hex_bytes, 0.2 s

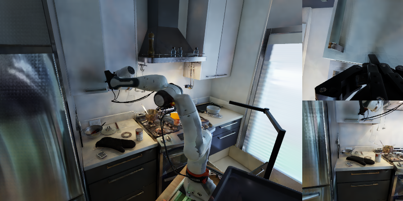R -401 265 1279, -74 37 56, -27 -93 26, 0. Camera 870, 0 33 94, 100 0 0

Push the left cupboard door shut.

7D68218507F28047FFFFB
